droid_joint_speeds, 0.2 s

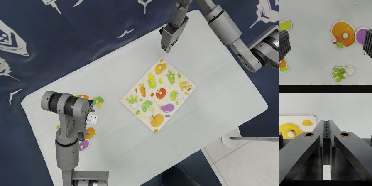R joints -36 86 92 -59 21 109 -2, 584 -233 70, 0 1 -100, 32 -95 -1, 0. L joints 23 109 -89 -74 -15 135 85, 455 212 102, -7 3 -100, -79 61 7, 81. Camera 312 63 838, 20 -11 -97, -49 -87 0

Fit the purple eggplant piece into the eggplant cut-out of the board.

[0.00, 0.00, 0.00, 0.00, 0.00, 0.00, 0.00, 1.00, 0.52, 0.01, -0.40, -0.83, 0.41, 0.23, 0.00, 0.00]
